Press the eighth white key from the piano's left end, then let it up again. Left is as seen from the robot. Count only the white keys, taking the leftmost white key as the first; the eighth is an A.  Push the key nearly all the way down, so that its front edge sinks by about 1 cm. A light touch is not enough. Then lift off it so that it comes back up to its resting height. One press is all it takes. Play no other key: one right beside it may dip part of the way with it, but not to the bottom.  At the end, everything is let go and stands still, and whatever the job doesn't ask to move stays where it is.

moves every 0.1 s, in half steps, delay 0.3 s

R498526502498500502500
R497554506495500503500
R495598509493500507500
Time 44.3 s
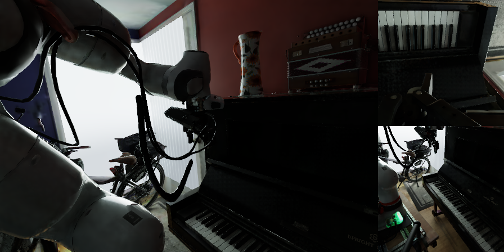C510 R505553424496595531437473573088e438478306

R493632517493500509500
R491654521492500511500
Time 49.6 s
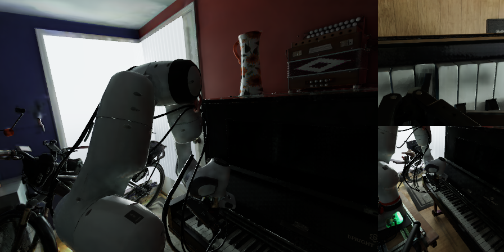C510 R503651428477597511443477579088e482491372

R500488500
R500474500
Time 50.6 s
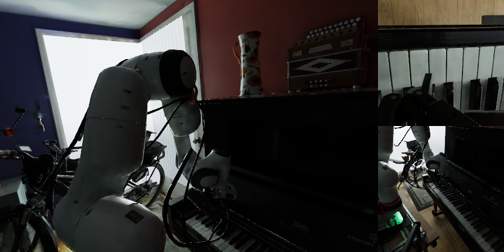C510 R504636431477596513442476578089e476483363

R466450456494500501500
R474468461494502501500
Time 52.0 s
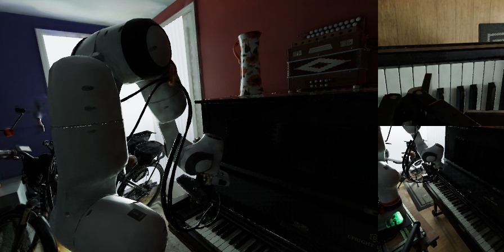C510 R498624424477597511442477578089e468476350

R501504504
R501504504
R501504504
R501504504
R501504504
R501504504
R501504504
R503502505
R503502505
R503500505
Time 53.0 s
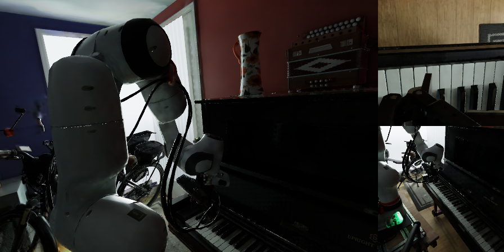C510 R498625424477597511442477579089e468477350

hold
hold
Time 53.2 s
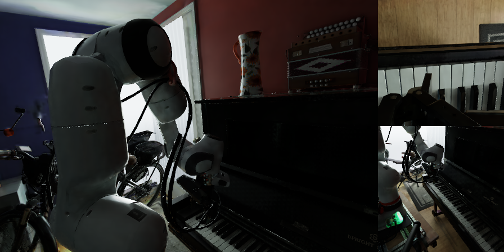C510 R498625424477597511442477579089e468477351

hold
hold
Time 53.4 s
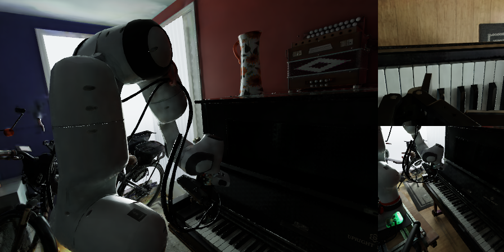C510 R499625424477597511442477579089e468477351

hold
hold
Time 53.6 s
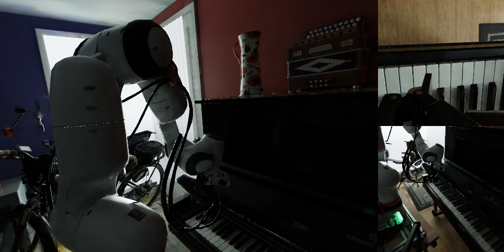C510 R499625424477597511442477578089e468477351

hold
hold
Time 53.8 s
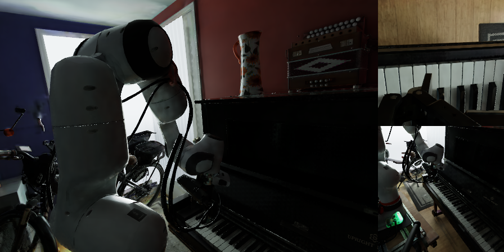C510 R499625424477597511442477578089e468477351

hold
hold
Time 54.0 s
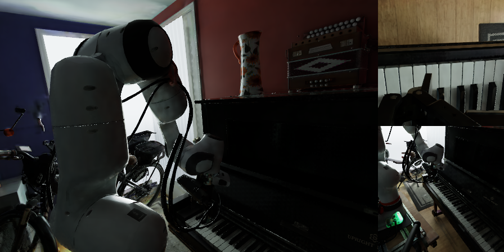C510 R499625424477597511442477578089e468477351

hold
hold
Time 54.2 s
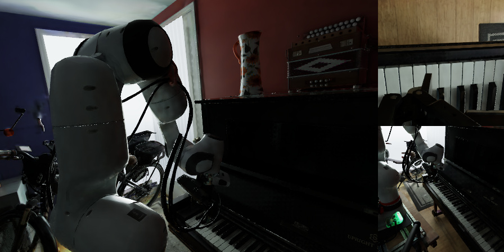C510 R499625424477597511442477578089e468477351

hold
hold
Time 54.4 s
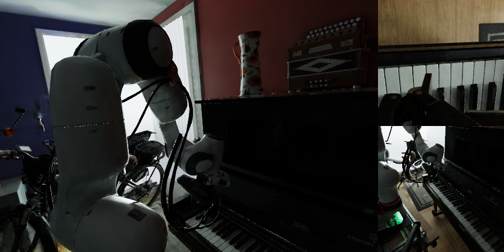C510 R499625424477597511442477578088e468477351

hold
hold
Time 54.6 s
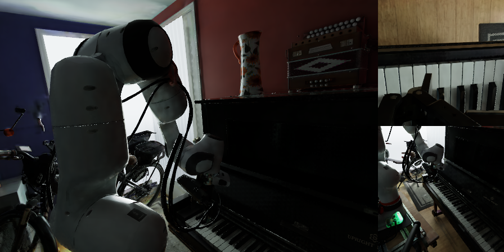C510 R499625424477597511442477578088e468477351

done
